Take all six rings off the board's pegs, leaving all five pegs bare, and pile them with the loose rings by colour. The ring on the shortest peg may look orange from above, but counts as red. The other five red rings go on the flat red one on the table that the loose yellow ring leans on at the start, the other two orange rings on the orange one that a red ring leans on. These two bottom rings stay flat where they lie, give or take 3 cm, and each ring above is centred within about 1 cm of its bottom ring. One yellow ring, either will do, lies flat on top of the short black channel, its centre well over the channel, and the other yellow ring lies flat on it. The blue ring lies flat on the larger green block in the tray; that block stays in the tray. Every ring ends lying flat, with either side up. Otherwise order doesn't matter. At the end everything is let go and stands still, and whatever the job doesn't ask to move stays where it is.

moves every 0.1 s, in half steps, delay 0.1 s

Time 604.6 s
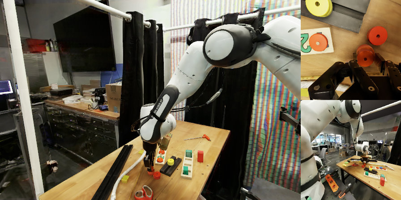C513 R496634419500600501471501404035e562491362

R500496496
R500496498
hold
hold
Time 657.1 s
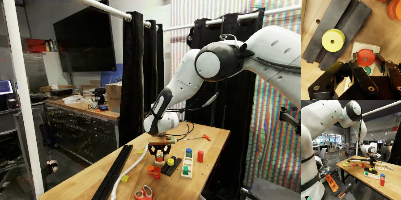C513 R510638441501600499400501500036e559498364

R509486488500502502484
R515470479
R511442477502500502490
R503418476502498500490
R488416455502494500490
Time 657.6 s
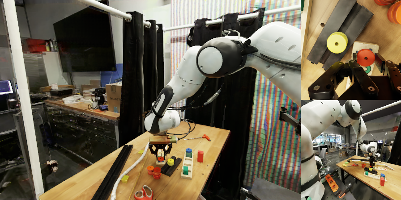C513 R511634439500600500400500500036e560494362

R480426433500494500490
R486450433498494498490
R490472423498496496490
R496488418498496496490
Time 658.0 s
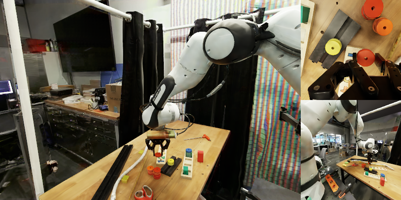C513 R507624432498600500400498496036e561486356

R498494420
R498496428502498496490
R495496440502498498490
R497494452
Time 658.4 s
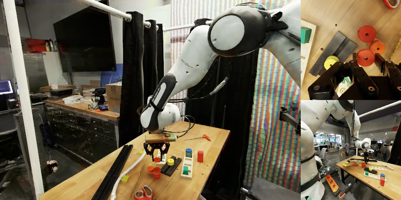C513 R505624419500600498400500494036e561482351

R498494462504498498490
R498494472
R497494480
R497500488
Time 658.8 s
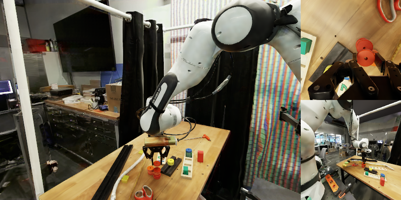C513 R505624413500600498400500493036e561480348

R496506496
R496512498
R496516500
R494518500
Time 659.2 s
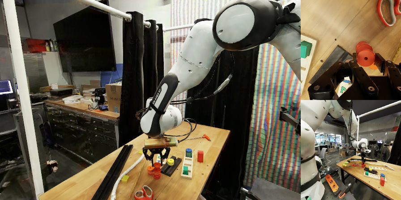C513 R505624411501600498400500492036e561480347

R492516502
R490512503
R490512505
R490510507
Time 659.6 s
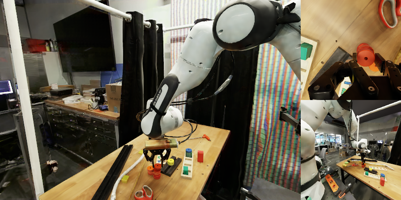C513 R506625410501600499400501492036e561480347

R490510507
R490510507
R490510505
R492510506
R494506508
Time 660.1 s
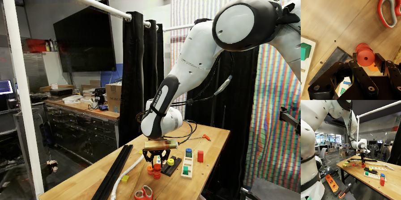C513 R505626410501600500400501493036e561480347

R495502510
R498500508
R498498506
hold
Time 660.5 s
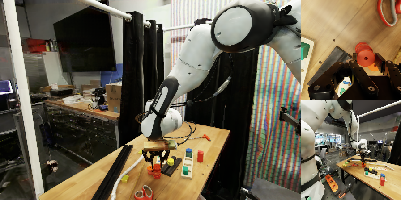C513 R504626411501600500400501493036e560481348

hold
hold
hold
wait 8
R500506502
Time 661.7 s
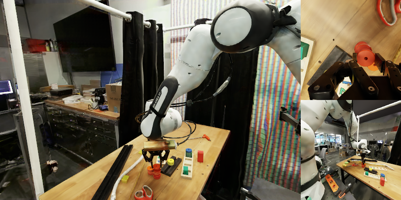C513 R504626411501600500400501493036e560481348

R498512504
R498512506
R496512506
R496508506
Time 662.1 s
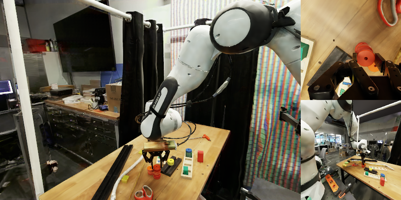C513 R504627411501600500400501493036e560481349

R496506504
R498504504500498502522
R498502504500498502522
R498502504500498502522
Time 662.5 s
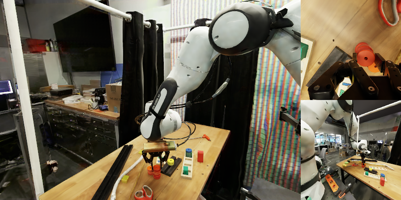C513 R504628411501600500400501493040e560482349

R496502504500498502513
R500478498500498502505
R506454494
R508428492500484502505
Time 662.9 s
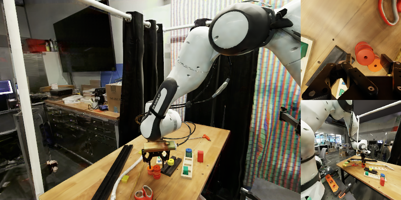C513 R504628412501600500400501492057e560481349

R513404491500468502500
R521390491500456500508
R529386490498450500505
R537390488498448500509
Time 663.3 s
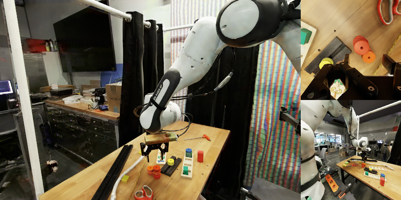C513 R503617413500600501403500477065e564477347

R541394488498446500505
R545400488498444500509
R547402488498444500505
R545410488500448500509
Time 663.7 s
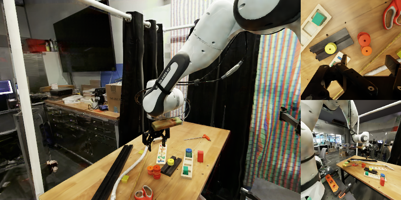C513 R506603415500600500413500451075e572470344

R541418488500452500500
R533444484500468500500
R523466479500480498500
R517484479500490498500
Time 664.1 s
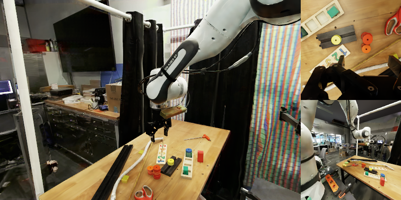C513 R510592417500600500425500434081e579466341

R515494479
R513496481
R513494483
R511492487
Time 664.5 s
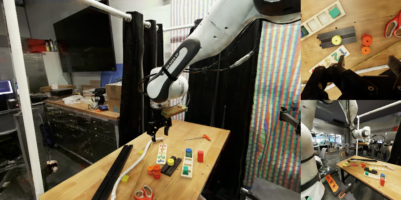C513 R511592416500600500427500432081e580465340

R509492490
R504492494
R502496498
hold
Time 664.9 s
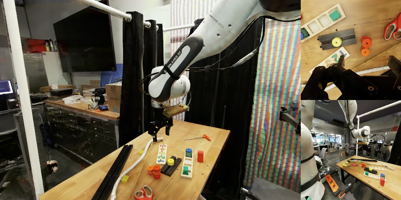C513 R512591414500600500427500431081e581464339

hold
R498504502
R498504502
R498504502
R498504502
R498504502
R498504502
R498504502
R498504502
R498504502
R498504504
R498502504
R496502504
R496500504
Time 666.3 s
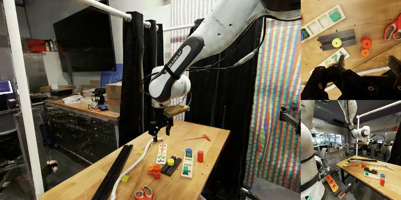C513 R512591414501600500427500431081e581464339

R496500504
R496498504
R496498504
R496498504
R496500504
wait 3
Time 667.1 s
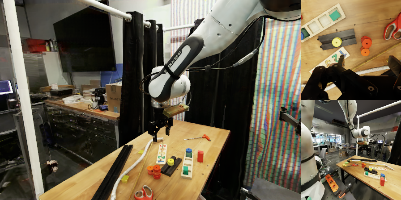C513 R512591414500600500427500431081e581464339

hold
hold
hold
hold
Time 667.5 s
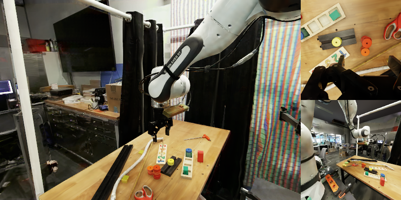C513 R512591414500600500427500431081e581464339

done
